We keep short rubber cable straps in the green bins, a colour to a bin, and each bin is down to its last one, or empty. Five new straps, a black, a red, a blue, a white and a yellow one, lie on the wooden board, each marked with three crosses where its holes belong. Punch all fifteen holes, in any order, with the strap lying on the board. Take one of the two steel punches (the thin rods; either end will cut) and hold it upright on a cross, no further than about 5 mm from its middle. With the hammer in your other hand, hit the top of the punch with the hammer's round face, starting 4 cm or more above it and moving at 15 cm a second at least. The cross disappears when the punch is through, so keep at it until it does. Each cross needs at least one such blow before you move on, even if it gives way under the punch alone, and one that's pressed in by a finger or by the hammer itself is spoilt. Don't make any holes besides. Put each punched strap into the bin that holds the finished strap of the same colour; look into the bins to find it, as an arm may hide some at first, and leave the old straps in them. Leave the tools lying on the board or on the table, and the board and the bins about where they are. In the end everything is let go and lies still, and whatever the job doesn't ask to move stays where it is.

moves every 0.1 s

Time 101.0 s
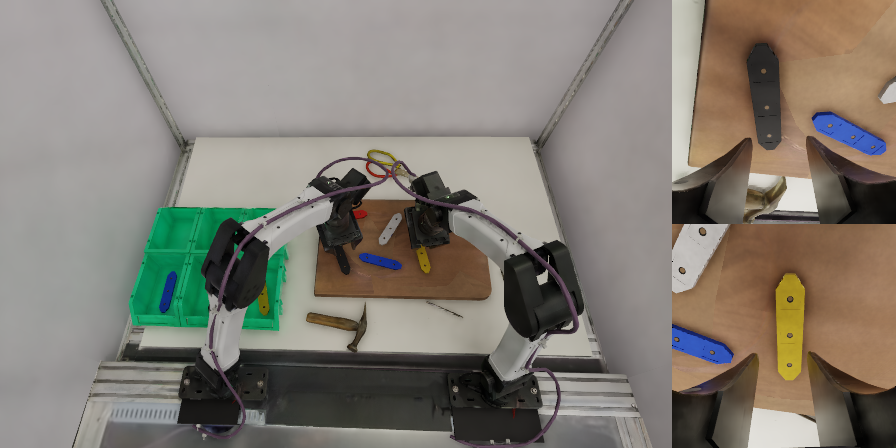C558 R548725372492593535599503515043 L496725371501597523595491531045

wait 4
R502509498498501499500 L499509500499500501500
R503516497496501498500 L498516500497500503500
R505521497494501498500 L497522501496500503500
R505519497495501498500 L497520501497500503500
R504516497496501498500 L497516501498500502500
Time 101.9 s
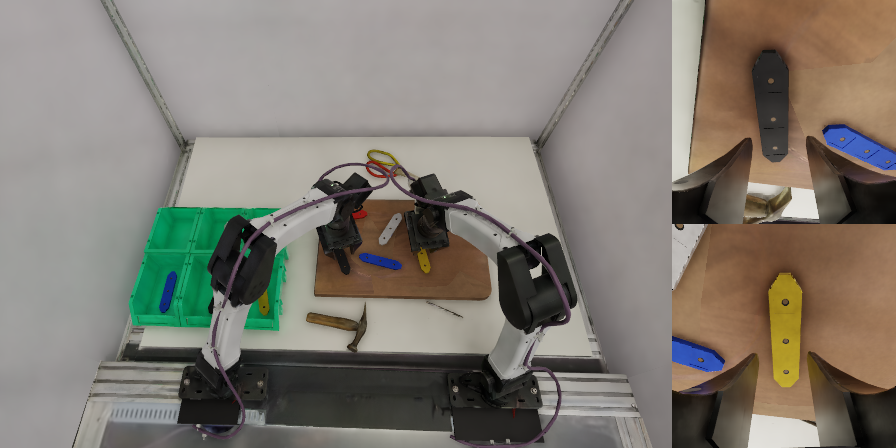C558 R549730371494595530599502514043 L495731370498598519595496532045

R502512497 L498511501499501501500
R501512497498500499500 L499511501
R501514496497500499500 L498514501499501502500
R501513496 L498513501
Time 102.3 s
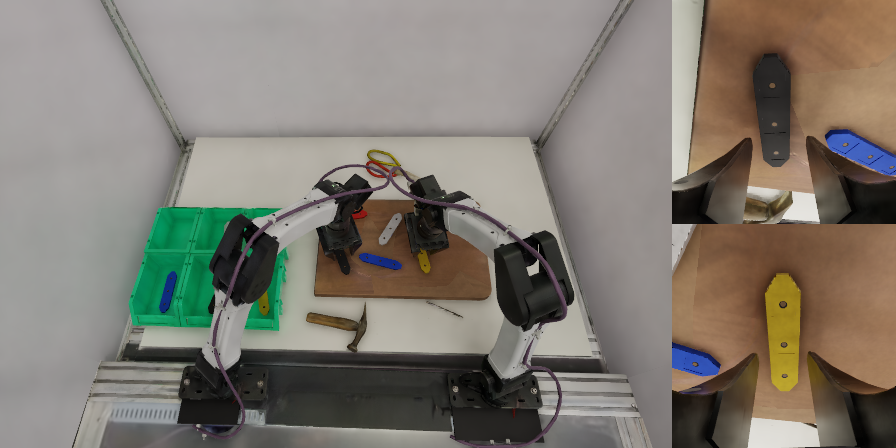C558 R549732370495596528599501514043 L495732370497598518595497532045

R502513496498501499500 L498513500499500502500
R501512496498501499500 L498513500499500501500
R502512496 L498512500
R502512496 L498510500
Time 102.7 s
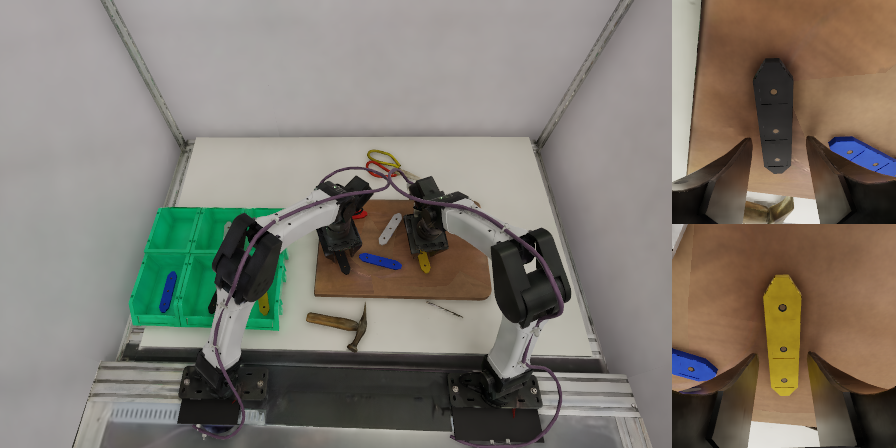C558 R549734370495596527599501514043 L495734370496598517595498532045

R502510496 L498509500
R501508496 L497509499
R502508496 L497509499
R502508495 L497509499
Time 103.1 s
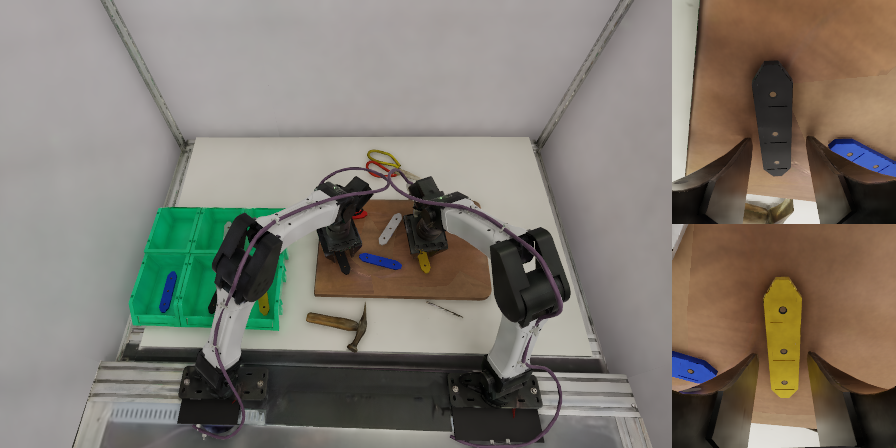C558 R549734370495596527599501514043 L495735370496598517595498532045

R502508495 L497507499
R502507496 L499505500
R501506496 L499505500
R501506496 L499505500
R501506496 L499505500
R502506496 L499505500
R502506496 L499505500
R502506496 L499505500
R501506496 L499505500
R501506496 L499505500
R501506496 L499505500
R502506497 L499505500
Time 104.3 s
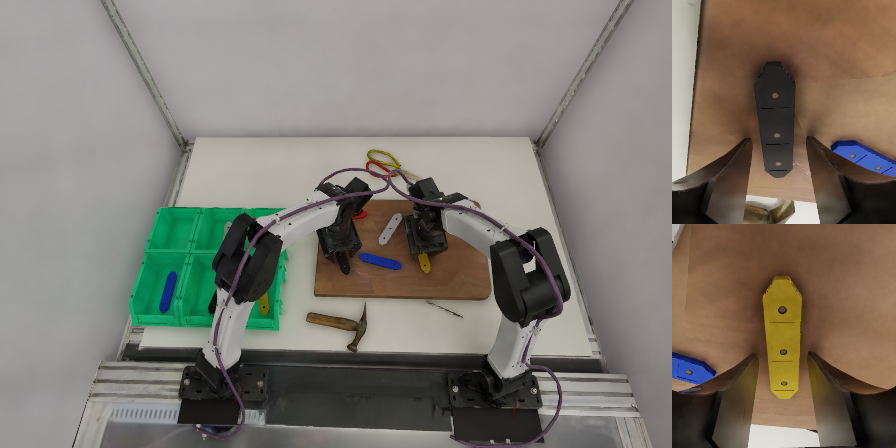C558 R549735370495596527599501514043 L495735370496599517595498532045

R501506496499500499460 L499505500499501501460
R501506496499500499460 L498505500499501501460
R501506496498500500468 L499504500499501501466
R500506495498500500476 L501504501500500500477
